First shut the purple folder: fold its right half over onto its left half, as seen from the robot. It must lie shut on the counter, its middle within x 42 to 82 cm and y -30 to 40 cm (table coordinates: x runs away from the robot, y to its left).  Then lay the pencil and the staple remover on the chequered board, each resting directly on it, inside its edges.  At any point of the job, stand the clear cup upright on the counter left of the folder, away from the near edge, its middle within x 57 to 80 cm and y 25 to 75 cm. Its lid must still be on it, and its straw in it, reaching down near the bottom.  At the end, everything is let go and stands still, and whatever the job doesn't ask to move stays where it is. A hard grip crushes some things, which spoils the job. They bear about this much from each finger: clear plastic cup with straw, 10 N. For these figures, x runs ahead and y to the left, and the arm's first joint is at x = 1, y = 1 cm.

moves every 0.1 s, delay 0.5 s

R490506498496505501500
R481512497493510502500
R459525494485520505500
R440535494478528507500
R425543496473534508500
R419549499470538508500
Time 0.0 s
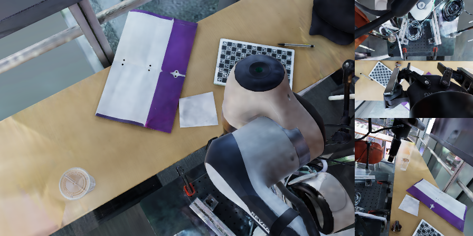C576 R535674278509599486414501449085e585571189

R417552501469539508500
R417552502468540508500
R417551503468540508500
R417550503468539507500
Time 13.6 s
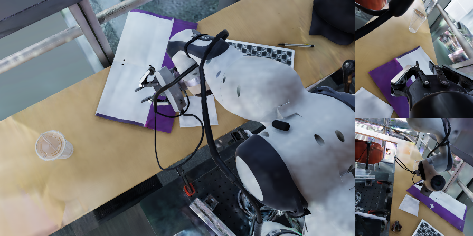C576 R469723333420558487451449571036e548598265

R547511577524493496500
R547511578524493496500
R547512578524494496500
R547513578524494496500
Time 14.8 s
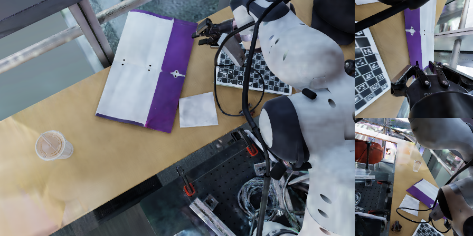C576 R519726388427566518438425521036e563614280

R492505512501496501500
R489502508500496501500
R490501506500496501500
R490502505499497501500
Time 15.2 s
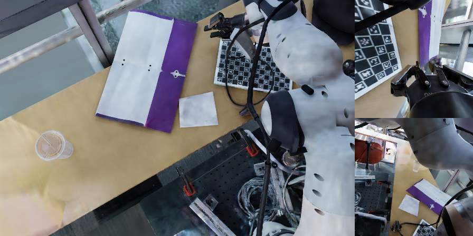C576 R529733398427565520438424518036e567624285

R493502505
R495500506
R496497506
R498496505
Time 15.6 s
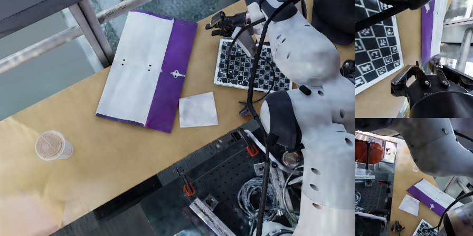C576 R528734400426564520438424516036e568629286

R499496503
R501497501
R502499499
R502500498
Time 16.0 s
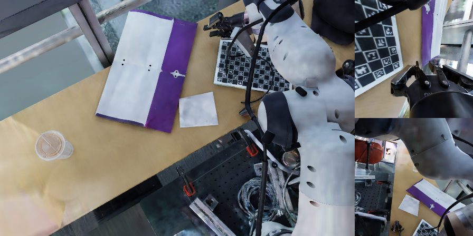C576 R527735400425564518438423516036e567631287

R501500498
R500500498
R500500498
R496505504500502500500
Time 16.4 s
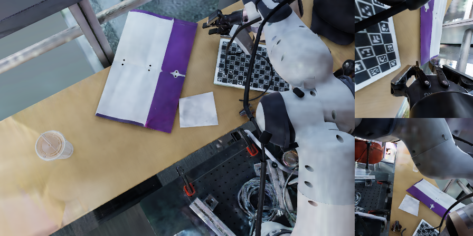C576 R526734402426564518438423516036e567632287

R491510510500504501500
R488514517500506501500
R485518524501509501500
R484518528502510501500
R483517529503511501500
R483512525503509501500
R482509521503507501500
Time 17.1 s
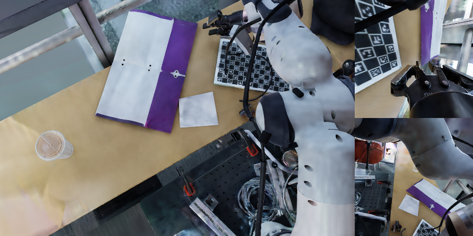C576 R526736401426565517438424518036e566634287

R482505518503505501500
R500500500500500500500
R500500500
R504500499
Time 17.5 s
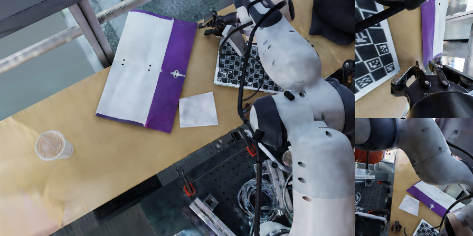C576 R522741406427565522439424522036e565639288

R504500499
R501501500
R499502502502501500500
R497503503
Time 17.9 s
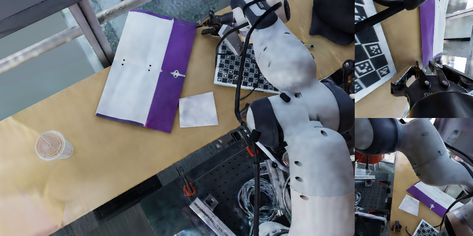C576 R520741406427565522439424522036e564641288

R495503505503502500500
R493503507504503500500
R493504508504503500500
R492504510504504500500
R491503511504504500500
R492503512504504500500
R490503512504504500500
R489504513503504500500
R490504513502504500500
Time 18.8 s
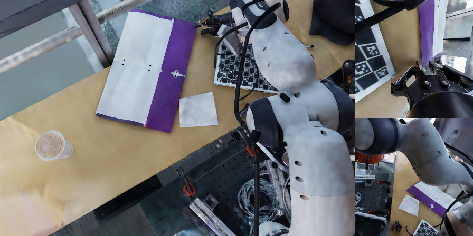C576 R519741406427564522439424522036e564641288

R489504512502504500500
R489504512502504500500
R492504511502504500500
R492504511502504499500
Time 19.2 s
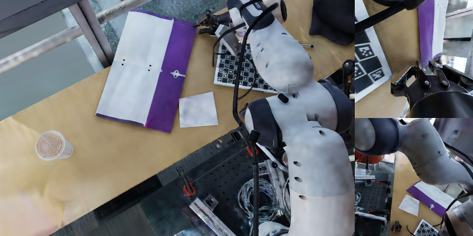C576 R517741407427564523439423521036e563642288

R492504510502504499500
R495503507502503499500
R497502503502502499500
R500502501502501499500
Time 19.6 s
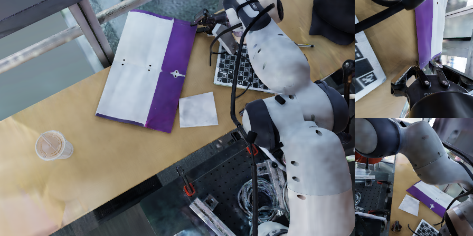C576 R514741408427564523440423522036e562643288

R501502501
R500502501
R500502501
R500502501
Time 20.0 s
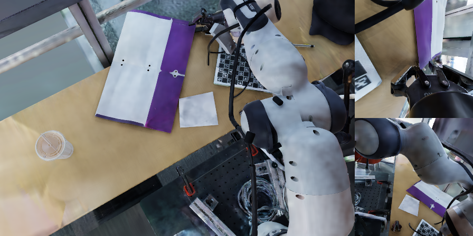C576 R513741408427564523440423522036e561644288

R501502501
R501502501
R500502501
hold
R501502499
R501502499
R501502499
R501502498
R506500497
